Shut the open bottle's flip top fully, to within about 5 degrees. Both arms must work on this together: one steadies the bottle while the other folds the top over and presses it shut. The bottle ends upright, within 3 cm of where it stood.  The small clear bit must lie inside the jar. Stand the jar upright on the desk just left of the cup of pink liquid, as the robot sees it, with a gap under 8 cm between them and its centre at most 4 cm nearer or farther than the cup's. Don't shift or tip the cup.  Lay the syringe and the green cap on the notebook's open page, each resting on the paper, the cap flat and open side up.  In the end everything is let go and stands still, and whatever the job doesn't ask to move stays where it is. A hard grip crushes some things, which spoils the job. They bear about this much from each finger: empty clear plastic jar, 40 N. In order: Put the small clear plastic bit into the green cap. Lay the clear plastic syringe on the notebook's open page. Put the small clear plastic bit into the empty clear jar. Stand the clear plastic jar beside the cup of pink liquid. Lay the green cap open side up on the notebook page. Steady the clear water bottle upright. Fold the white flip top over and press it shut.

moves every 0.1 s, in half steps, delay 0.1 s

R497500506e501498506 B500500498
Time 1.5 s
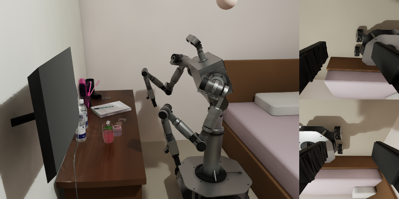C520 R517710800529596506487498599072e548681812 L544711576527596502486501599072e577683573 E500547

R489500525502496504500e503494525
R480500550505492511500e508488549
R473496573506490515500e513480572
R467488591508484517500e515470590
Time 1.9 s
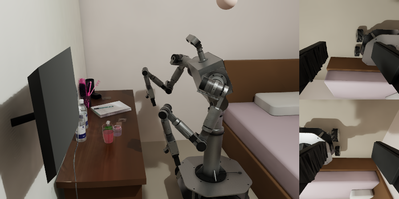C520 R513710809522597509483495598072e550678821 L544711576527596502486501599072e577683573 E500547

R462478600512480520500e518456603
R460466602512476522500e521440613
R458452598512470520500e520422617
R458440586512464518500e514406615
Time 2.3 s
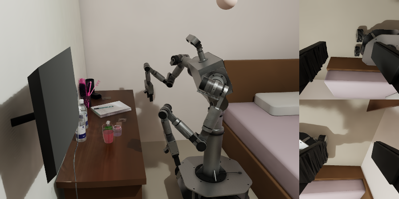C520 R505705827506598517469485594072e553669839 L544711576527596502486502599072e577683573 E500547

R456432565512458516500e509390608
R461428540511454511500e502376597
R468428514507452507500e494368580
R477434491506452501500e486366563
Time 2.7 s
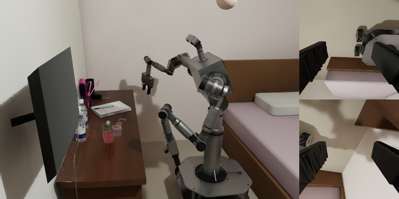C520 R497690837488597522444475579072e554646861 L543711576527596502486502599072e577683573 E500547

R488444468504454497500e474368545
R500454452501454492500e470374529
R511466443497458488500e466386514
R519476440498464486500e462400501
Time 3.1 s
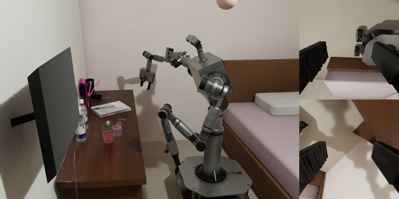C520 R496679827484597517417478552072e548618869 L543711576527596502486502599072e576683573 E500547

R523486442498468486500e463416494
R524492450497476488500e467434490
R520496464497484490500e475454489
R513498479499490492500e485474492
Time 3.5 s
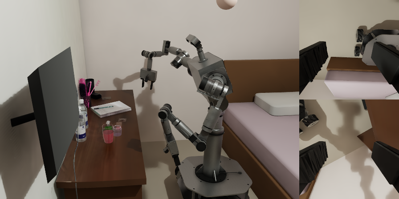C520 R500676817490599513408486537072e543604869 L543711576527596502486502599072e576683573 E500547

R505498495e492490497
R496498498
R496500500
hold
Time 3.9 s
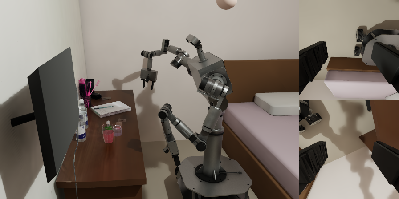C520 R502676815492599512406489534072e541601868 L543711576527596502486502599072e576683574 E500547

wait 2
L490502513502502500500e493500505
L462506550506510503500e473498521
L430508598511520505500e447494542
L406502648515526506500e422486563
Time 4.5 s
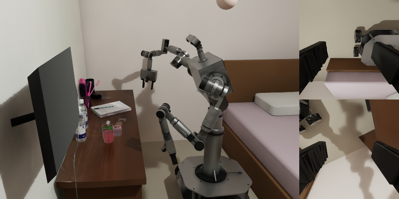C520 R501676815492599512407489534072e540601868 L538712583526596504491498600072e572682577 E500547

L395492687517532508500e406474581
L395476715515538510500e396458594
L408460729511538511500e393440604
L424448729507536513500e398424609
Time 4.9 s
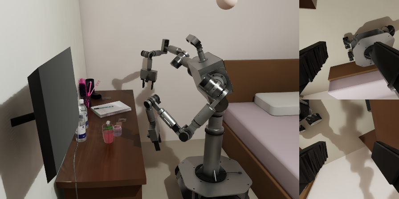C520 R501676815492599512407489534072e540601868 L517709624522597509515487598072e554676594 E500547

L442440717502532514500e408410608
L455436692496526518500e423400604
L466438663491518521500e442398596
L472444632491512521500e458404584
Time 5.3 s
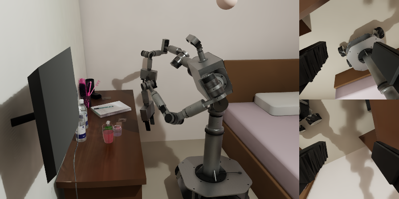C520 R501676815492599512407489534072e540601868 L506698668513599506536490593072e536658615 E500547

L476454600492508519500e474416567
L480464568494504515500e484436550
L488476537497502510500e492462529
L494490513e497484512
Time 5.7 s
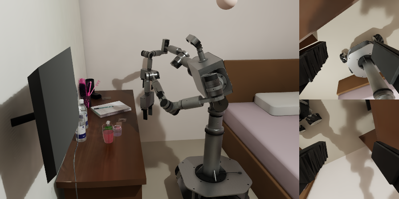C520 R502676816492599512407489534072e541601868 L501689687501600501541499591072e530643628 E500547

hold
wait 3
B505501501
B510502501
B515502500
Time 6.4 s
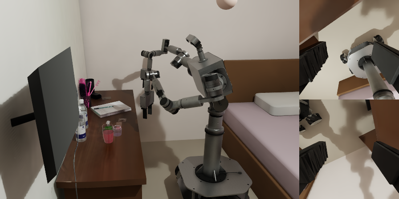C520 R501676816492599512407489534072e540601868 L501689688500600501541499591072e529641629 E500547

B518503500
B519503500
B519504500
B518504500
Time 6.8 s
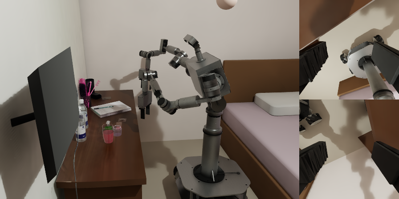C520 R496676814492599512407489534072e536601867 L496689687500600501541499591072e525641628 E500547

B518504500
B518504500
B519504500
B519504500
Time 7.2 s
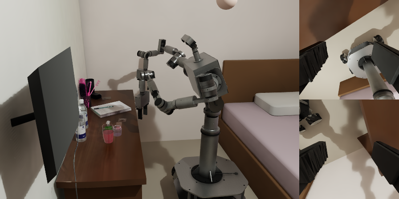C520 R492676813492599512407489534072e531601865 L492689685500600501541499591072e520641627 E500547

B519504500
B519504500
B518504500
B518504500
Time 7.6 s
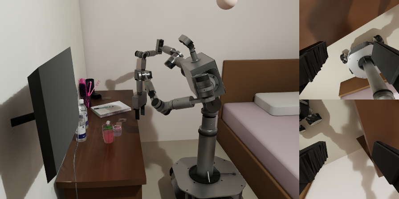C520 R488676812492599512407489534072e527601864 L487689684500600501541499591072e516641625 E500547

B518504500
B518504500
B519504500
B519504500
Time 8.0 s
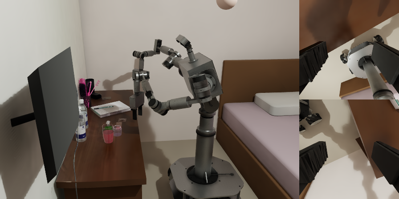C520 R483676810492599512407489534072e522601863 L483689683500600501541499591072e512641624 E500547

B519504500
B519504500
B518504500
B518504500
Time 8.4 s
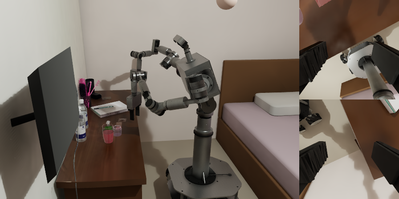C520 R478676809492599512407489534072e517601861 L478689681500600501541499591072e506641622 E500547

B518504500
B519504500
B519504500
B519504500
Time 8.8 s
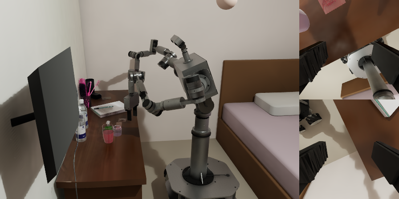C520 R474676808492599512407489534072e513601860 L474689680500600501541499591072e503641621 E500547

B519504500
B518504500
B518504500
B518504500
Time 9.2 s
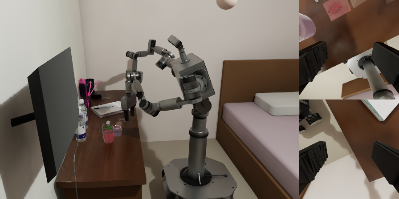C520 R469676806492599512407489534072e508601859 L468689678500600501541499591072e497641620 E500547

B519504500
B519504500
B519504500
B519504500
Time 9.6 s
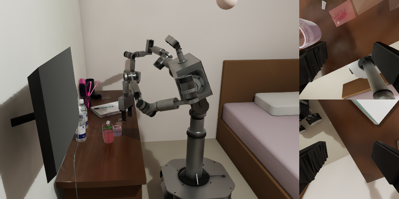C520 R464676805492599512407489534072e503601857 L464689677500600501541499591072e493641618 E500547

B518504500
B518504500
B518504500
B519504500
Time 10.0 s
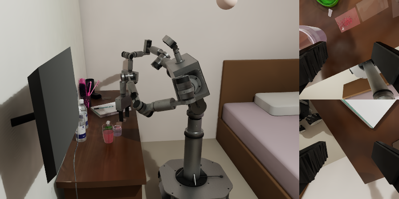C520 R460676803492599512407489534072e499601856 L459689676500600501541499591072e488641617 E500547

B519504500
B519504500
B519504500
B518504500
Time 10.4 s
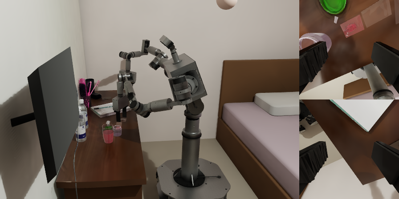C520 R455676802492599512407489534072e495601855 L455689674500600501541499591072e484641616 E500547

B518504500
B518504500
B519504500
B519504500
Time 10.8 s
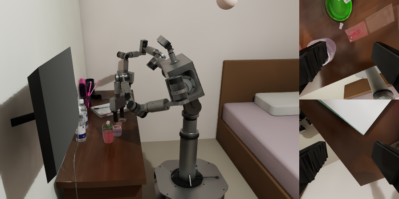C520 R450676801492599512407489534072e490601853 L450689673500600501541499591072e479641614 E500547

B519504500
B519504500
B513503500
B509502500
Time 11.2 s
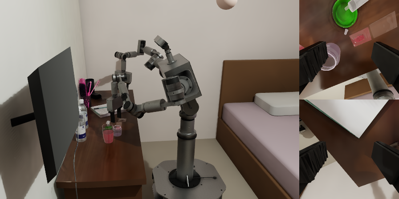C520 R446676799492599512407489534072e486601852 L446689672500600501541499591072e475641613 E500547

hold
hold
hold
hold
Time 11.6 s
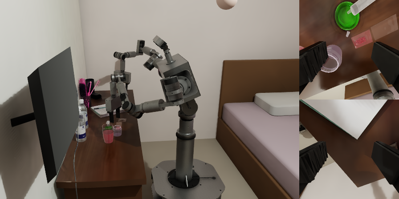C520 R445676799492599512407489534072e484601852 L444689671500600501541499591072e473641613 E500547

hold
L494508497500502500460
L486518496500504500460
L486518496498504500474
L494522497498502500486e489492487
